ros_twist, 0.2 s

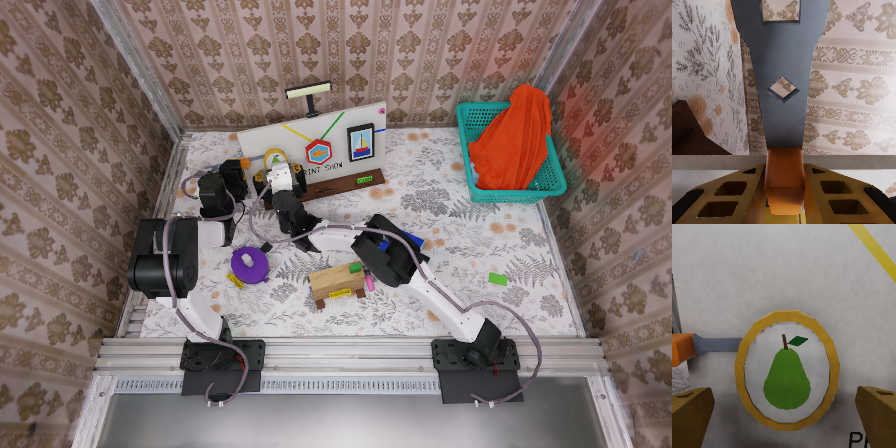R 467 190 136, 96 27 -1, 27 -96 0, 82. L 472 296 151, 98 -6 -20, 20 6 98, 18. Camera -165 4 949, 49 2 -87, 0 -100 -3

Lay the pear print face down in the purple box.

right_twist: {linear: {x: 0.025, y: 0.007, z: 0.013}, angular: {x: 0.00, y: 0.00, z: 0.00}}
right_gripper: {position: 0.083}
left_twist: {linear: {x: -0.001, y: 0.000, z: 0.000}, angular: {x: 0.00, y: 0.00, z: 0.00}}
left_gripper: {position: 0.003}
